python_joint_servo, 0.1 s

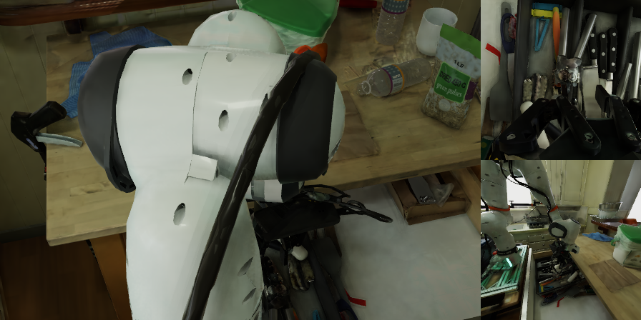R joints -6 13 -16 -144 3 142 -34, 361 -164 -60, -25 5 -97, -14 99 9, 44. Camera -190 2 860, 66 -13 -74, -19 -98 0
arm.servo_j([-0.106, 0.231, -0.285, -2.513, 0.044, 2.485, -0.585])
arm.gripper.move(0.044)

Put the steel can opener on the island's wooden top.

arm.servo_j([-0.110, 0.234, -0.285, -2.530, 0.050, 2.513, -0.587])
arm.gripper.move(0.051)
